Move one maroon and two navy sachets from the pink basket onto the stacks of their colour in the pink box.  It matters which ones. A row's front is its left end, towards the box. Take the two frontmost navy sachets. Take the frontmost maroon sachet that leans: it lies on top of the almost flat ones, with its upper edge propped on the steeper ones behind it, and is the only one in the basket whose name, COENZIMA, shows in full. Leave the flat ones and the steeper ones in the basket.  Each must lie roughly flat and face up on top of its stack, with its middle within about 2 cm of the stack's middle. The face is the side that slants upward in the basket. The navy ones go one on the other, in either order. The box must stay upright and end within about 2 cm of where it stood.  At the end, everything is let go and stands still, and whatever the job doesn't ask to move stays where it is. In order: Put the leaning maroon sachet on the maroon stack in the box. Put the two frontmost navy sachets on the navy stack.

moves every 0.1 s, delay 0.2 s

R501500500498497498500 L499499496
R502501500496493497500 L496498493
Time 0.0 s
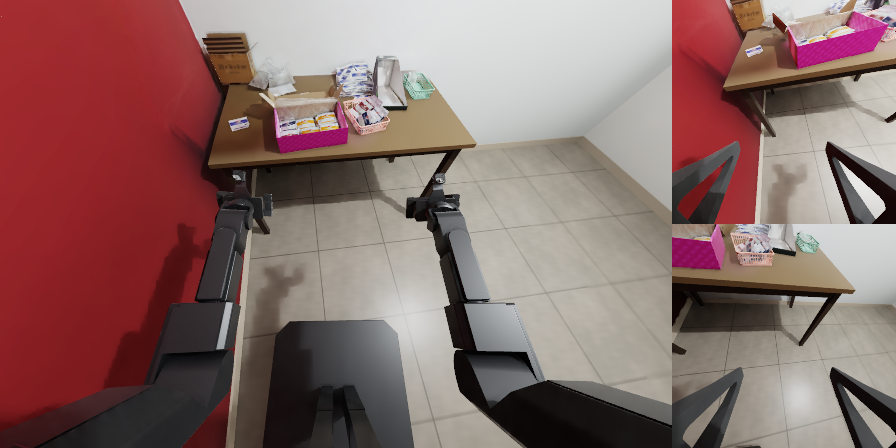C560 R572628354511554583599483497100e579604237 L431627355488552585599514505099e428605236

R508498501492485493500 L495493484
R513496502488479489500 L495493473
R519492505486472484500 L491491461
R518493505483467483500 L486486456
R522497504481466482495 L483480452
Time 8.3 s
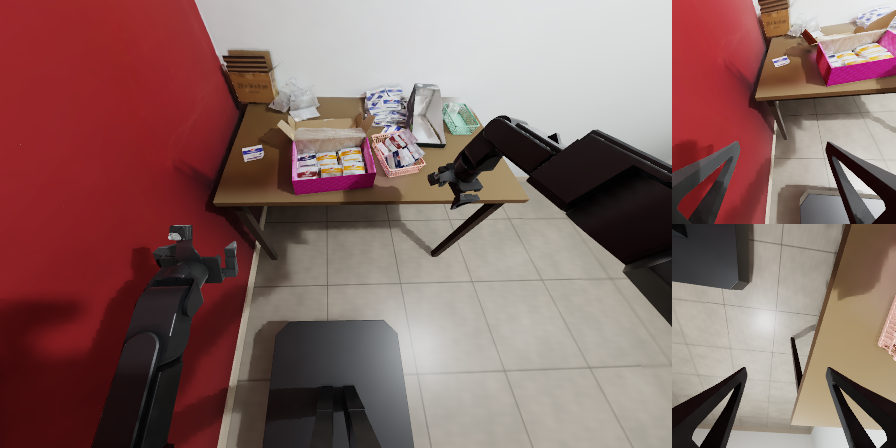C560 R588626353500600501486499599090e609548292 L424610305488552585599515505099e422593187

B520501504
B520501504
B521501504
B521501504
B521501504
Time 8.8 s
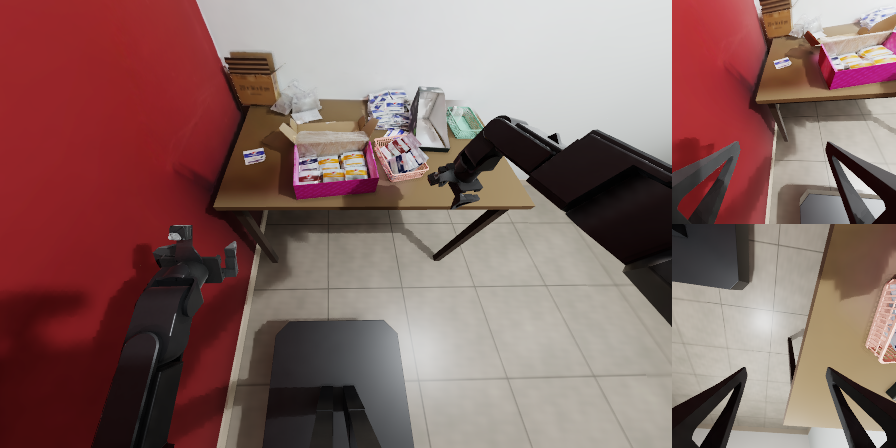C560 R588626353500600501486499599090e609548292 L424610305488552585599515505099e422593187

B521501504
B521501504
B521501504
B521500504
B521500504
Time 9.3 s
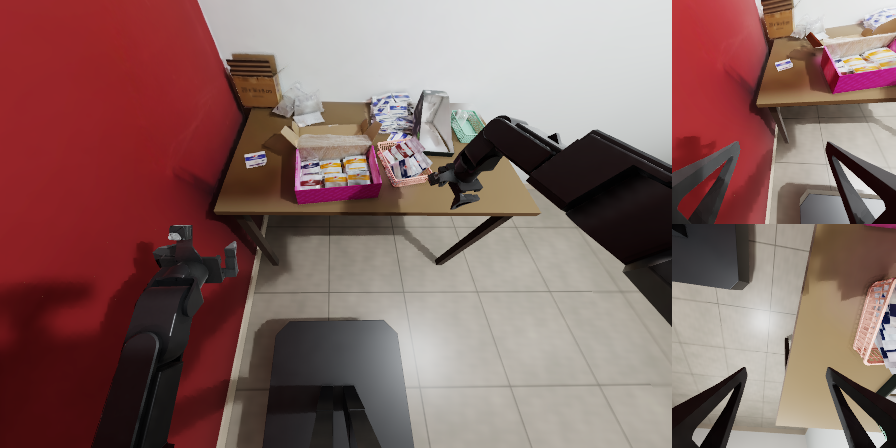C560 R588626353500600501486499599090e609548292 L424610305488552585599515505099e422593187

B520500504
B520501504
B520501504
B520501504
B521501504
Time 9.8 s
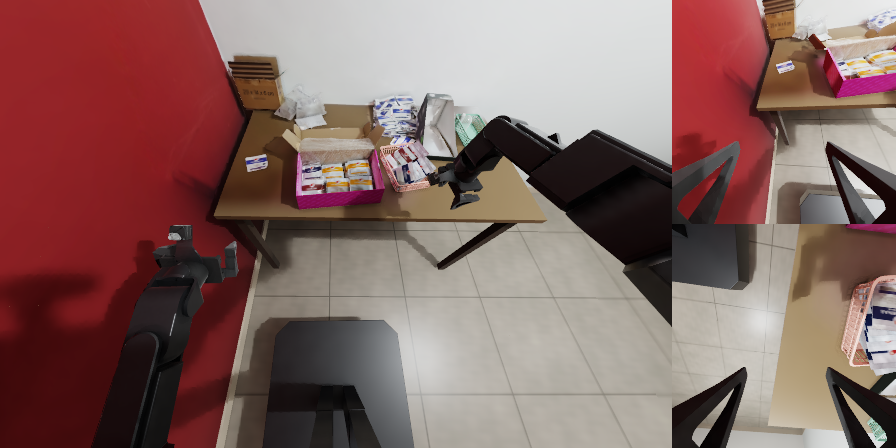C560 R588626353500600501486499599090e609548292 L424610305488552585599515505099e422593187

B521501504
B521501504
B521501504
B521501504
B521500504
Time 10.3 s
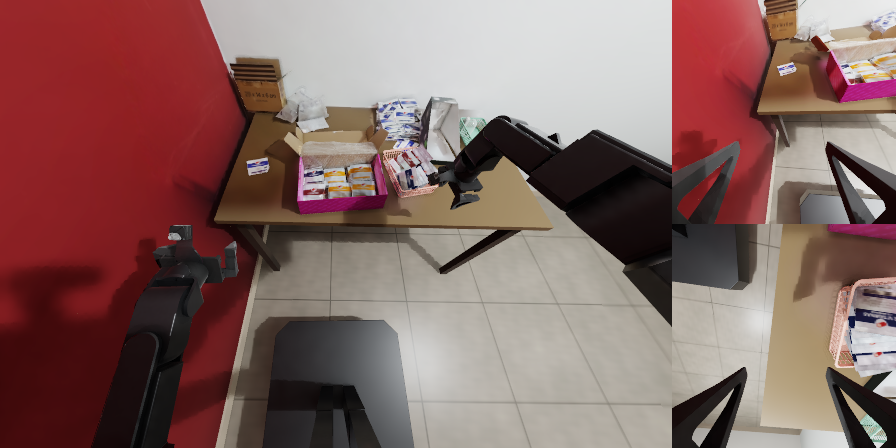C560 R588626353500600501486499599090e609548292 L424610305488552585599515505099e422593187

B521500504
B520500504
B520501504
B520501504
B521501504
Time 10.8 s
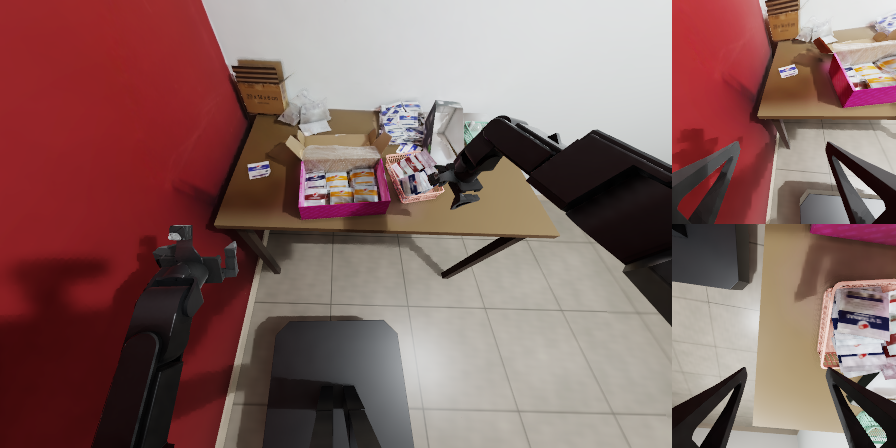C560 R588626353500600501486499599090e609548292 L424610305488552585599515505099e422593187

B521501504
B521501504
B521501504
B521501504
B521501504
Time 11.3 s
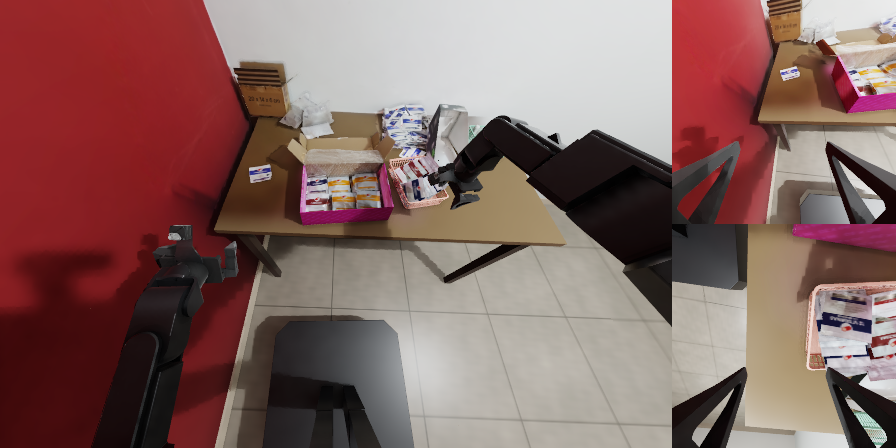C560 R588626353500600501486499599090e609548292 L424610305488552585599515505099e422593187

B521500504
B520500504
B520500504
B520501504
B520501504
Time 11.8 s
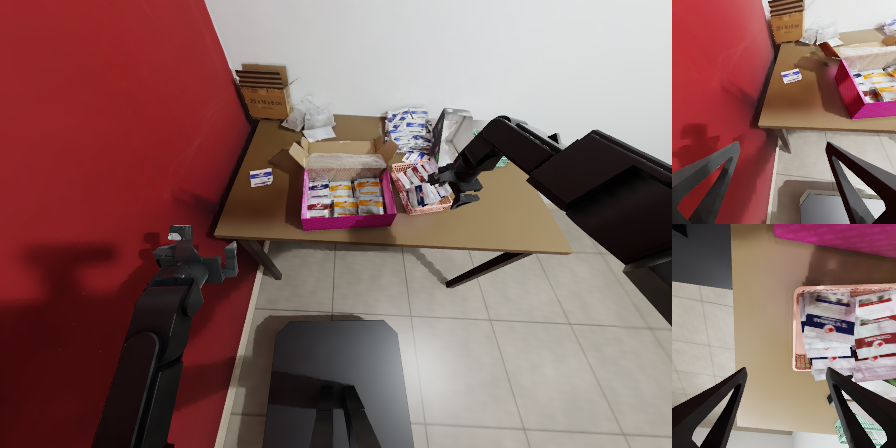C560 R588626353500600501486499599090e609548292 L424610305488552585599515505099e422593187

B521501504
B521501504
B521501504
B521501504
B521500504
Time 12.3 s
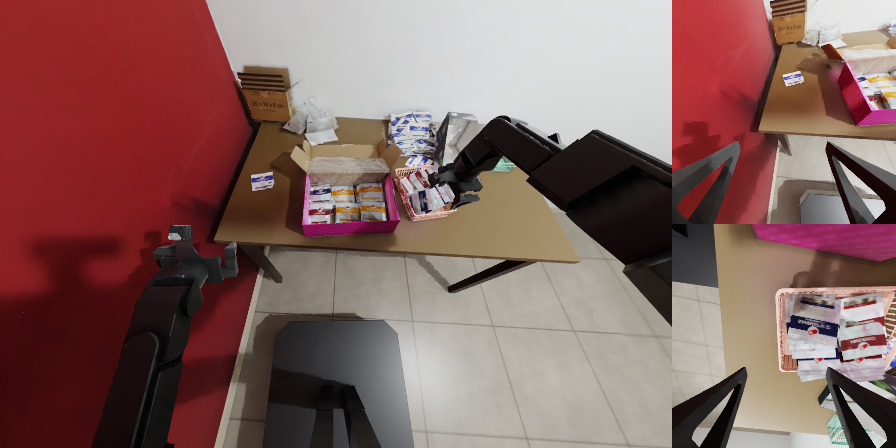C560 R588626353500600501486499599090e609548292 L424610305488552585599515505099e422593187

B521500504
B521500504
B521501504
B521501504
B520501504
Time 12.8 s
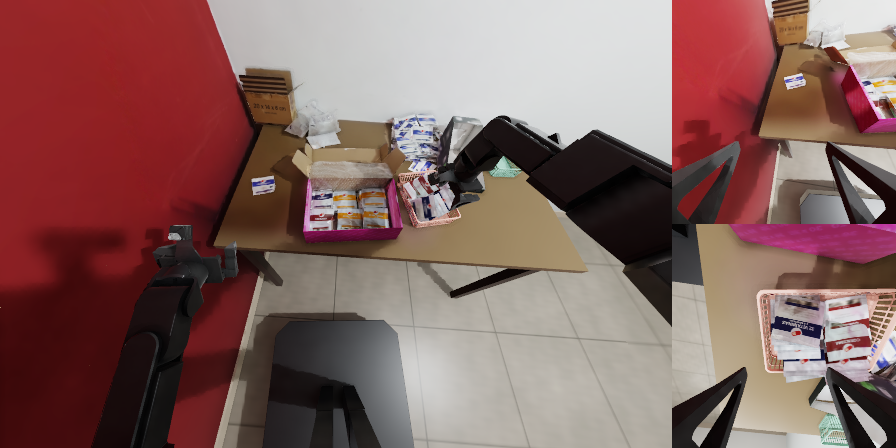C560 R588626353500600501486499599090e609548292 L424610305488552585599515505099e422593187

B520501504
B520501504
B521501504
B521500504
B521500504
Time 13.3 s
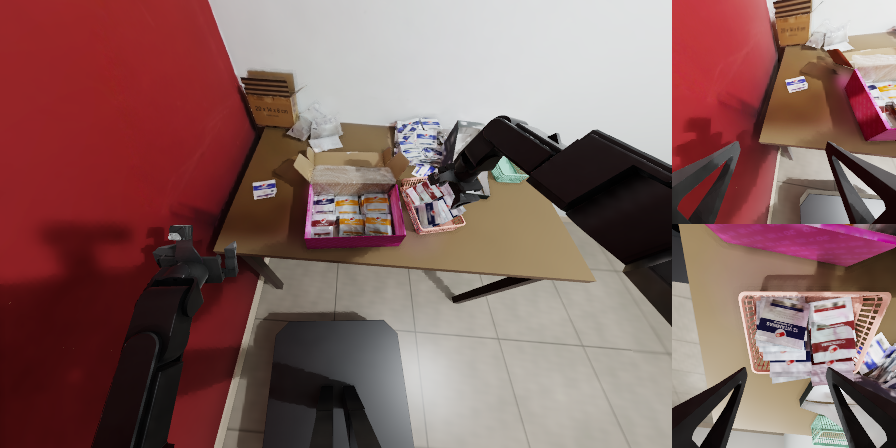C560 R588626353500600501486499599090e609548292 L424610305488552585599515505099e422593187

B521500504
B521501504
B521501504
B521501504
B521501504
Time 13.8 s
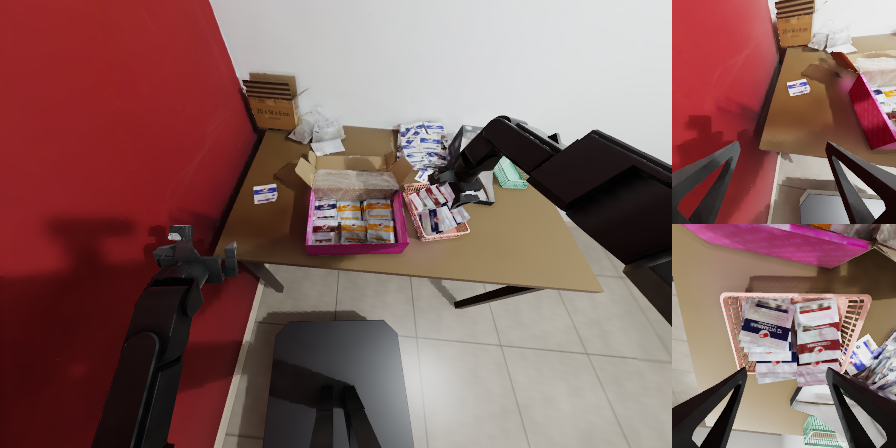C560 R588626353500600501486499599090e609548292 L424610305488552585599515505099e422593187

B520501504
B520500504
B520500504
B521500503
B521501504
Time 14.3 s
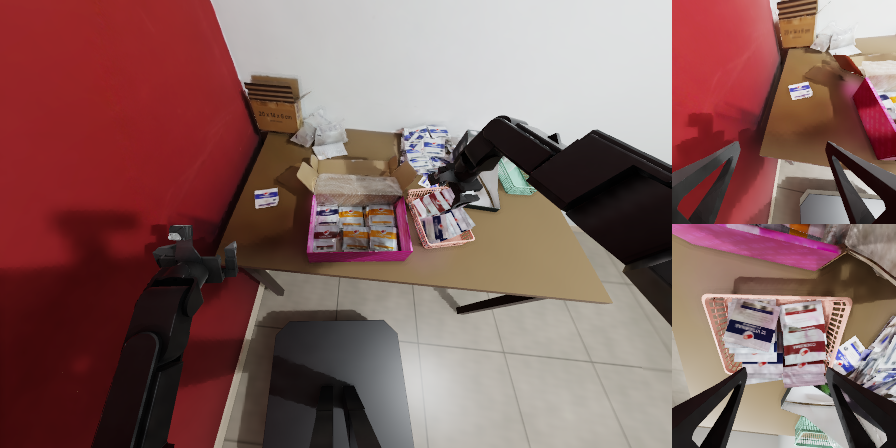C560 R588626353500600501486499599090e609548292 L424610305488552585599515505099e422593187

B521501504
B521501504
B516501503
B511500501
B506500501
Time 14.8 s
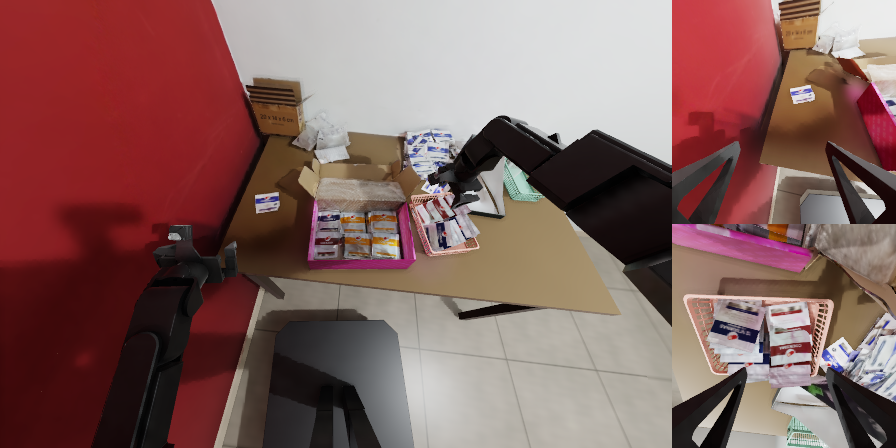C560 R588626353500600501486499599090e609548292 L424610305488552585599515505099e422593187

hold
hold
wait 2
R506504501
R510508502
R522519502498501497500
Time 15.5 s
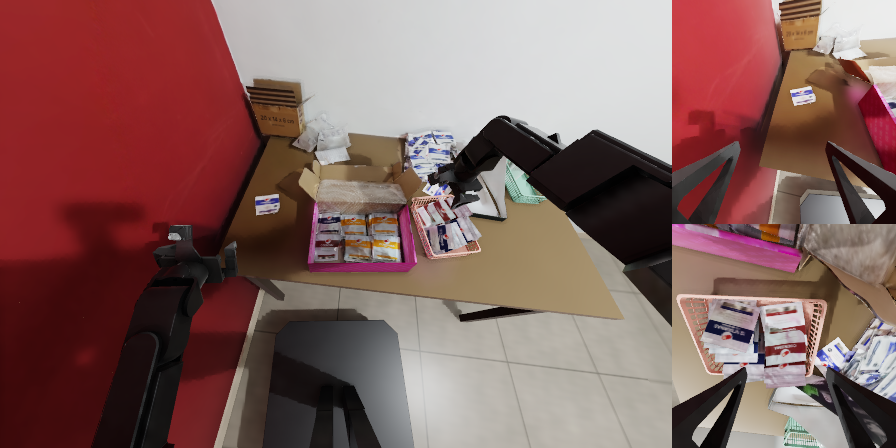C560 R588626353499600501485499599090e608548293 L424610305488552585599515505099e422593187

R527526504e487491515
R520530502499501497500
R515531498498500496500
R506526497
R504522496
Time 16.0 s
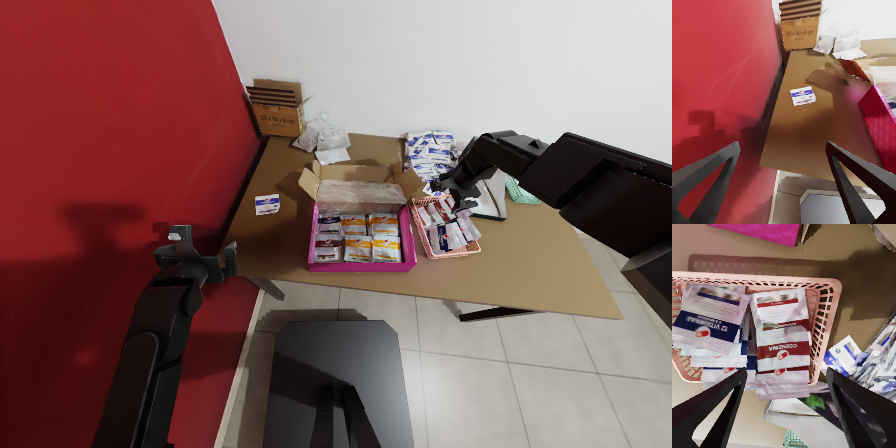C560 R594637355499600501485499599090e604546297 L424610305488552585599515505099e422593187

R505513496
R507507495
R506504496
R505504497
R505503497
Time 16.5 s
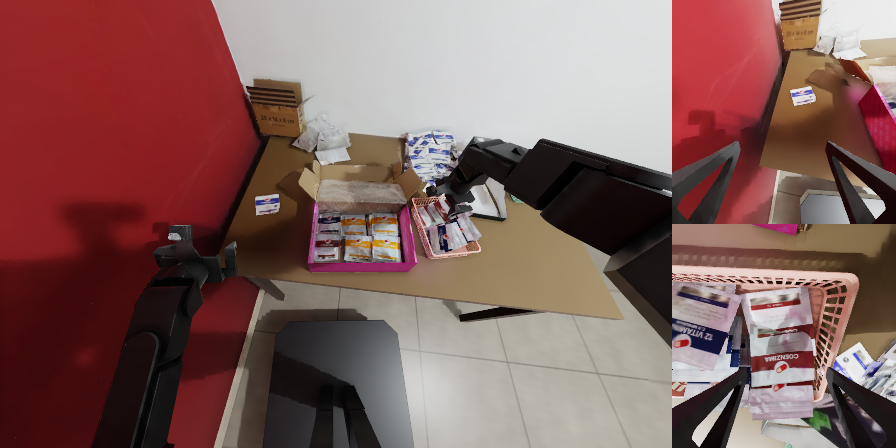C560 R594642355499600500485500599090e599548300 L424610305488552585599515505099e422593187

R505503497
R503503497
R502503497
R502502498
hold
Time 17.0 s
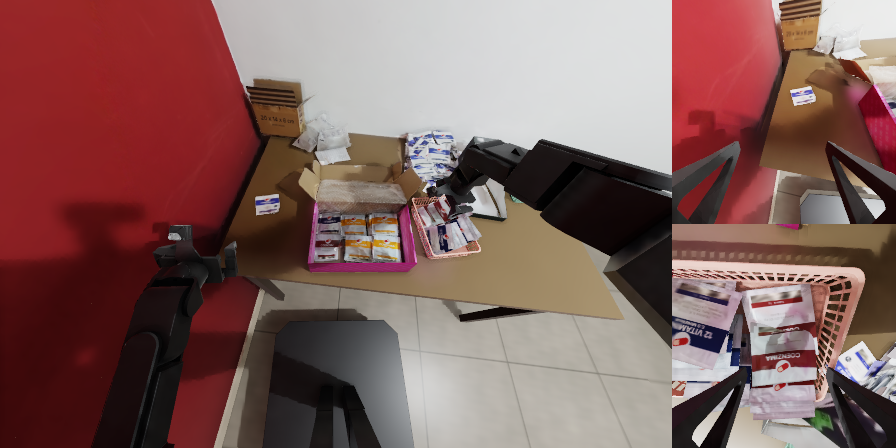C560 R595643355500600499485501599090e599548300 L424610305488552585599515505099e422593187

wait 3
R501503501501501500500
R502506501
R501510499
R499512498
R495512498
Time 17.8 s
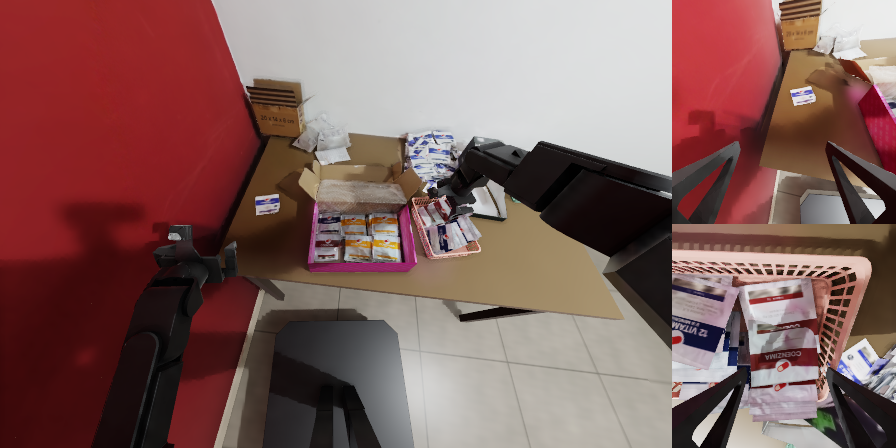C560 R597644355500600500486500599090e599549300 L424610305488552585599515505099e422593187

R495511499
R497511499
R497510499
R497507499
R496504499
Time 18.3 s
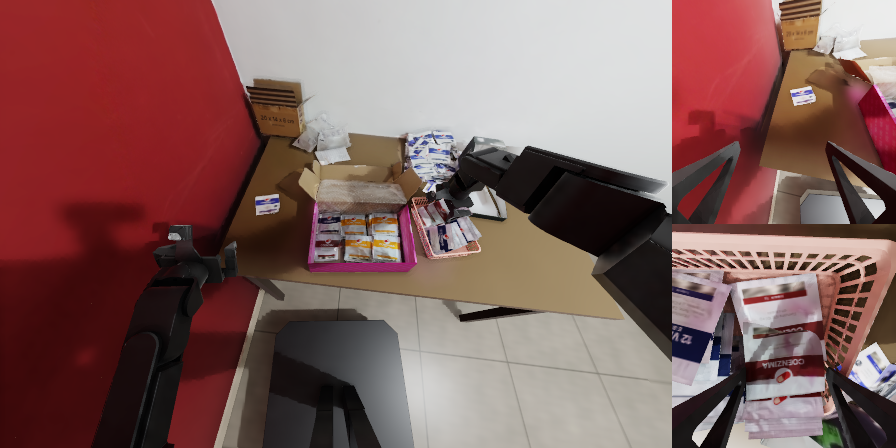C560 R597648355500600500487500599090e595550301 L424610305488552585599515505099e422593187

R497502499
R496502500
R496502500
R496502500
R496502500
R497502500
R498501500
hold
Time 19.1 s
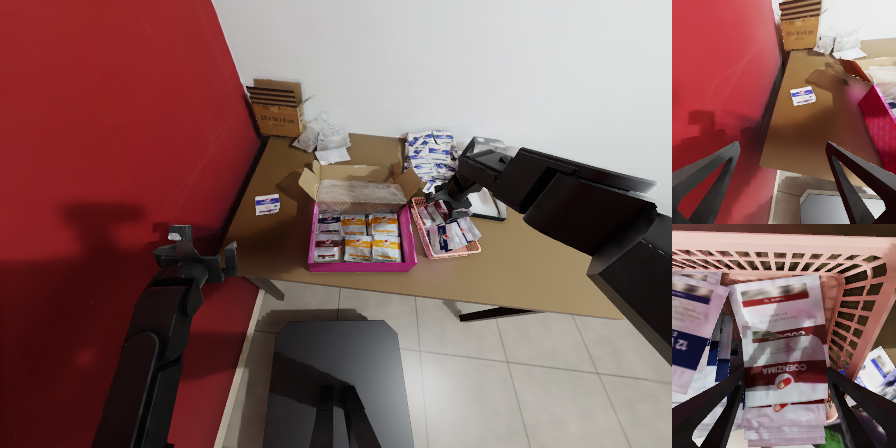C560 R596650355500600500487500599090e594551301 L424610305488552585599515505099e422593187

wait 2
R501500499501500500495
R500500500501500500495
R498500499500500501492
R502498501501501501492
R502498502501501500492
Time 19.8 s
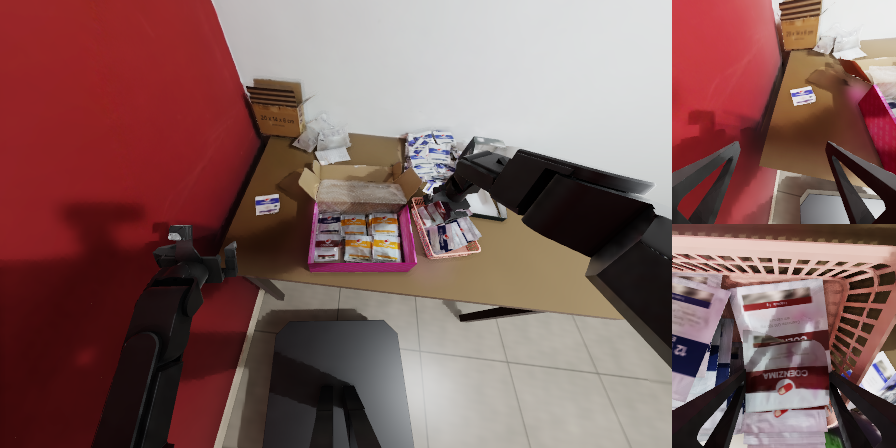C560 R595651354501600500485500599083e594552301 L424610305488552585599515505099e422593187

R503499501500501500492
R501499501500500500492
R502500501500500499492
R501500501500500500492
R500500500500500500495
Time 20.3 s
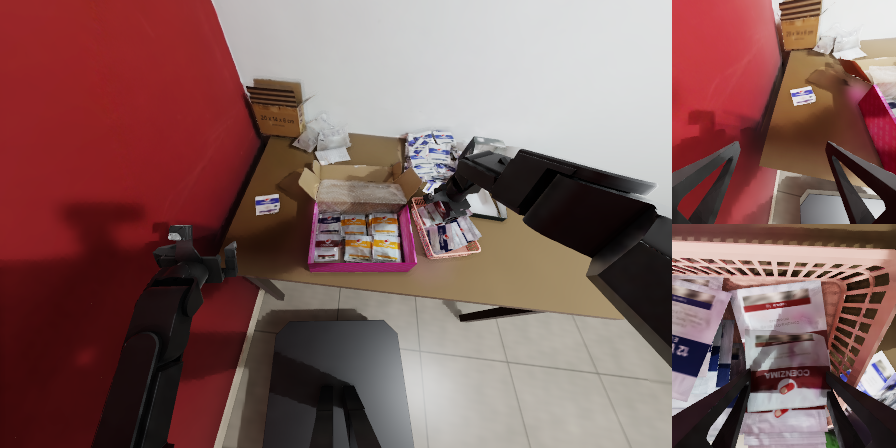C560 R595650354500600500486500599075e594552301 L424610305488552585599515505099e422593187

R501500500500500499495
R500494500500500500506
R499488500
R499471502
R499456505
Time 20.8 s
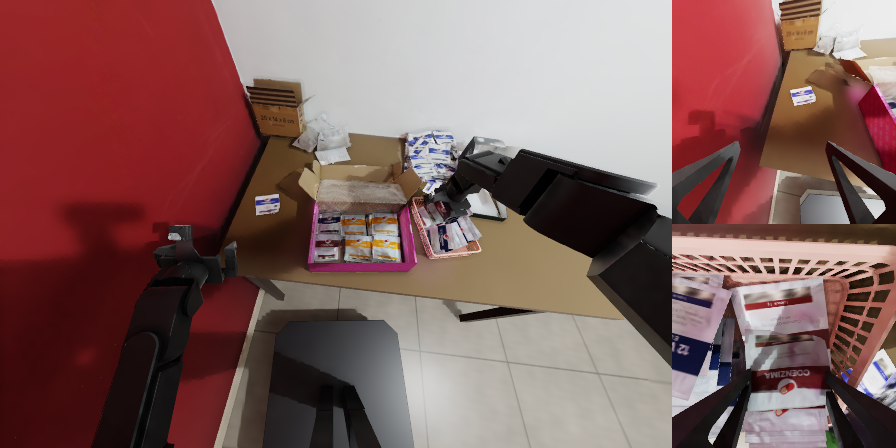C560 R596650354501600500486501599074e595551300 L424610305488552585599515505099e422593187

R497446510504498502500
R494446510504498503500
R492462506503498503500
R494475505502498502500
R495488502
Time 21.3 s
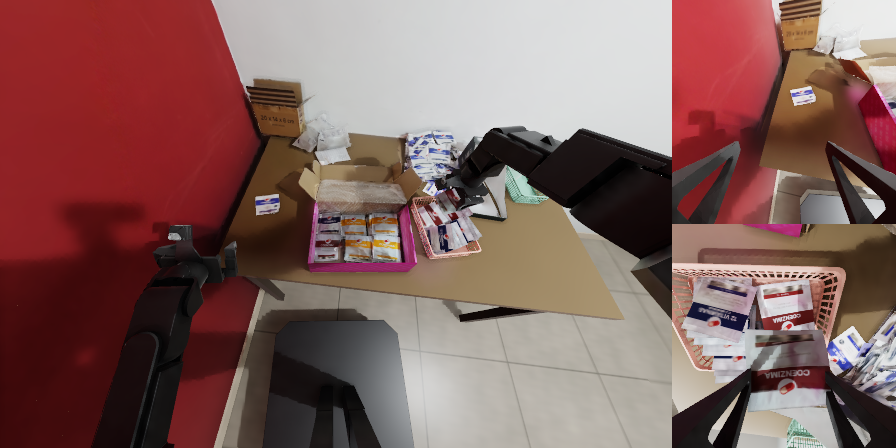C560 R597629354501600500487500599074e607544295 L424610305488552585599515505099e422593187

R498493503
R499495503
R499496502
R499496503
R499496503
R500497502
R500498501
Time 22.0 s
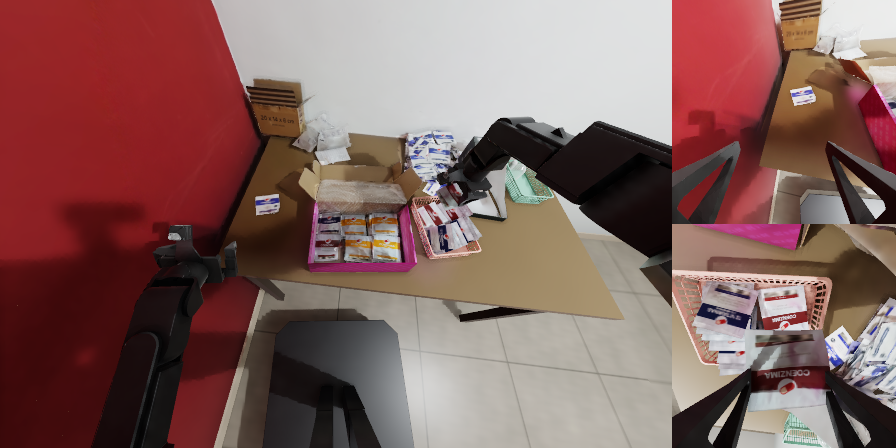C560 R596627354500600500485500599074e609542294 L424610305488552585599515505099e422593187

hold
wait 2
R493500498
R486500495500501501500
R467502489500501503500
R454508479498501503500
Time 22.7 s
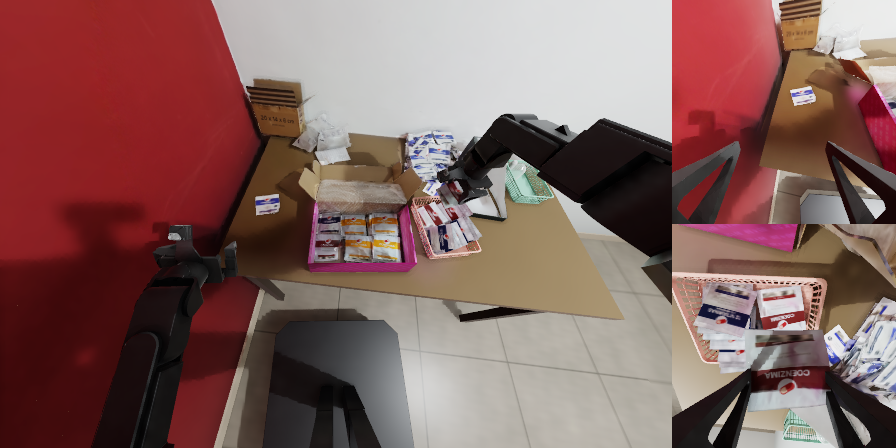C560 R593623355500600502487498599074e609544293 L424610305488552585599515505099e422593187

R436510476499500505500e496534486
R423508478500500507500e491527493
R425506475499497503500
R423507472498498505500
R423511469498497504500
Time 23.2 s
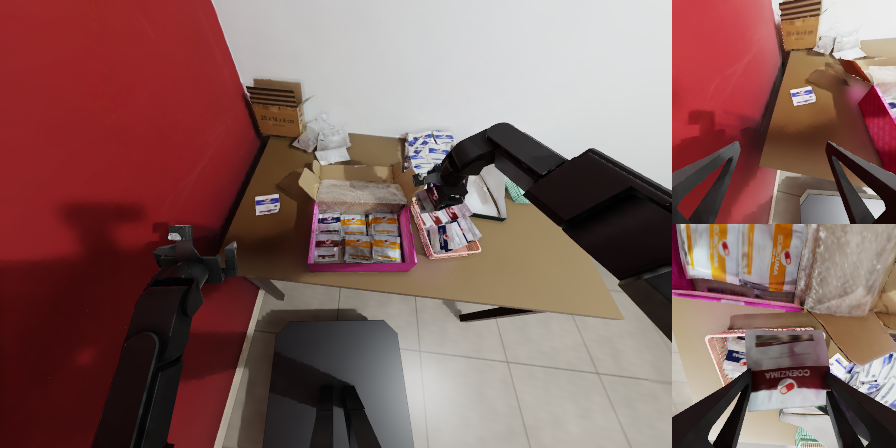C560 R568623346494600502494498600074e609556288 L424610305488552585599515505099e422593187

R421509468498497505500
R420506468498497505500
R421506469499497505500
R420506468498498505500e469517511
R422506467498499505500e466514513
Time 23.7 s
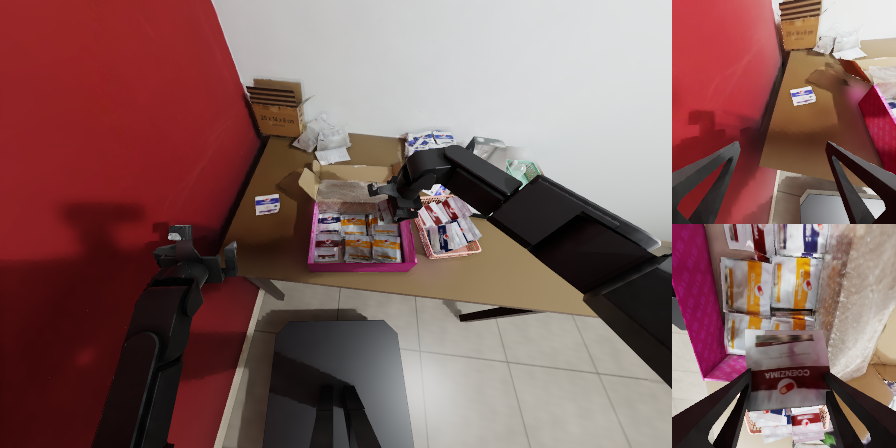C560 R538624336488599501497498600074e601565288 L424610305488552585599515505099e422593187

R427509468499497504500
R428510473500498505500
R443530475498498503500
R458547477497498501500e465517501
R482556488497500498500e475511501
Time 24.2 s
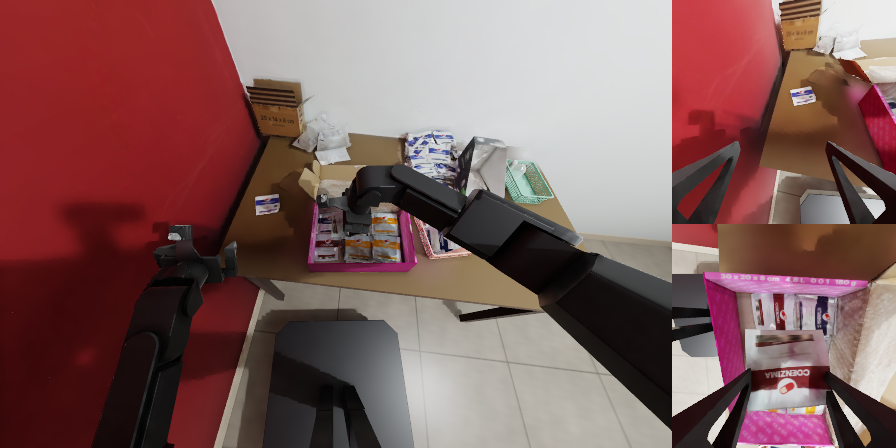C560 R504626325479598502499498600075e585573292 L424610305488552585599515505099e422593187

R495556494498499496500
R498545495498501497500
R495536491498500497500
R493526490
R494522492
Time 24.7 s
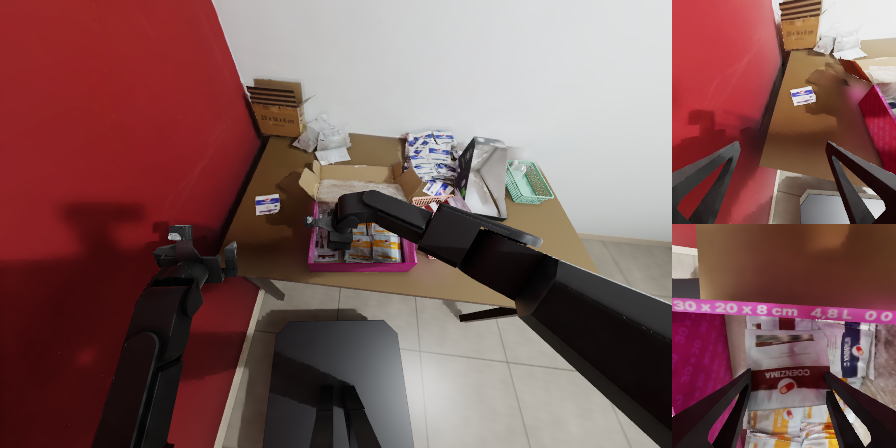C560 R497646323478598501499499600075e575577292 L424610305488552585599515505099e422593187

R495516493499499499514
R497512492498499498509
R497508492499499499505
R495507492
R495507492
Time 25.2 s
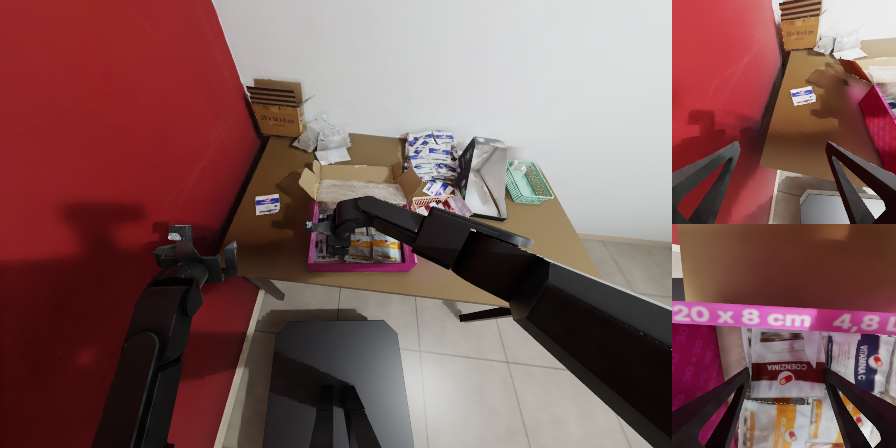C560 R496651323479598501500499600084e572579292 L424610305488552585599515505099e422593187

R496507492
R496505493
R498503497
hold
hold
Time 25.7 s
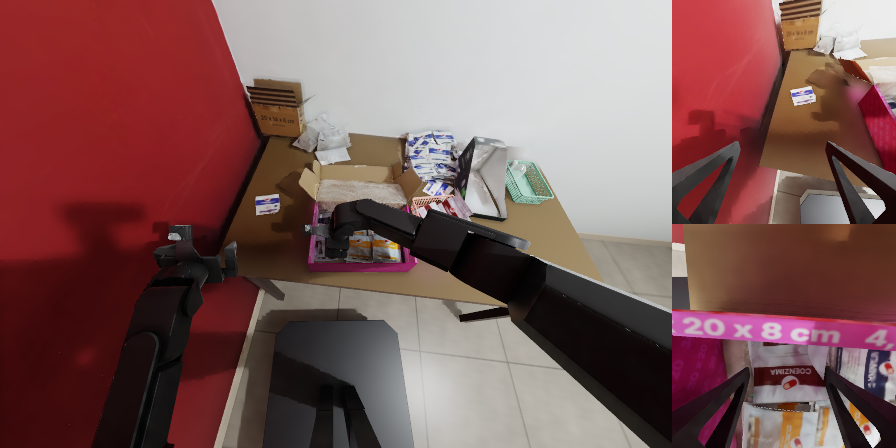C560 R495652321479598500498500600084e572579291 L424610305488552585599515505099e422593187

hold
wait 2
R500494500
R501487500
R502467500
R504450502
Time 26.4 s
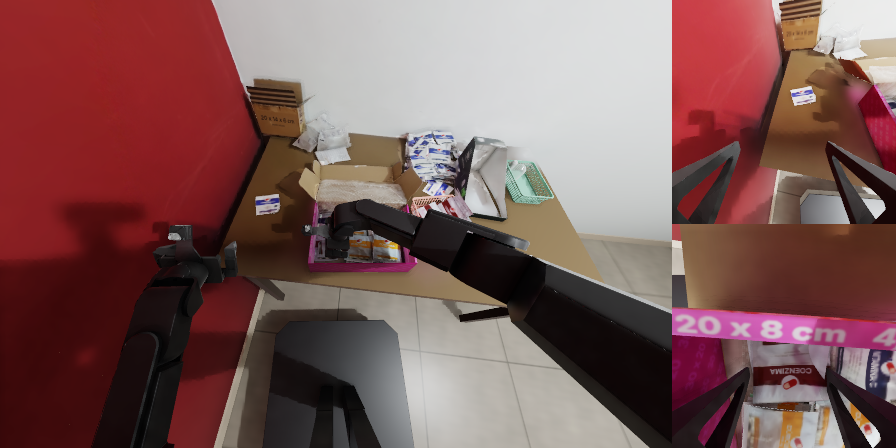C560 R495651320481598499498500600084e573579291 L424610305488552585599515505099e422593187

R519440507500504504500
R530437511500508505500
R550452512499516507495
R563469509496521509495
R575486504493525508492e568482466
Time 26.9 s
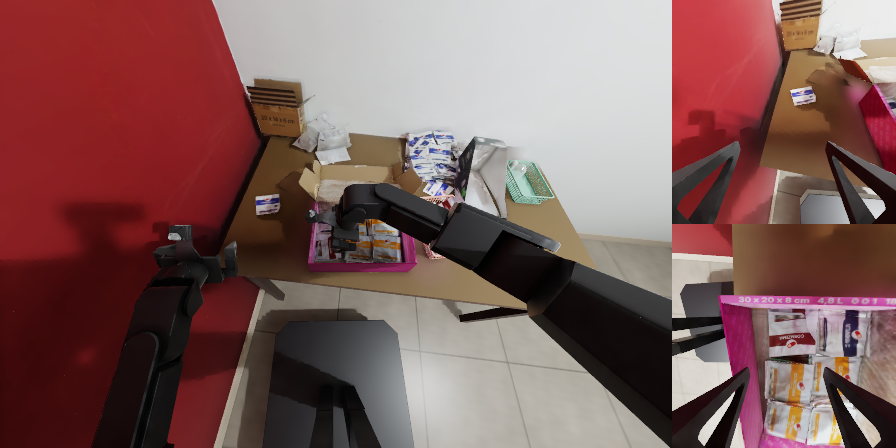C560 R502631319477597496505505600083e584576289 L424610305488552585599515505099e422593187

R576495501492526508492e564480462
R576494502493524508492
R574494503493525508492
R575495503492526508492
R576494504492527508492
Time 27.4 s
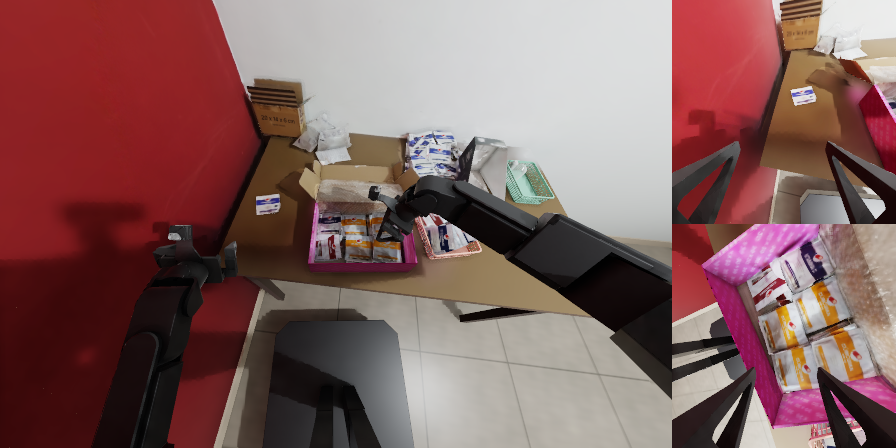C560 R535625321460592496543523587068e612568273 L424610305488552585599515505099e422593187

R580496506492527506492
R582497506492527506492
R582497506492527506492
R582497505491527506492
R582497505491527506492e515485475
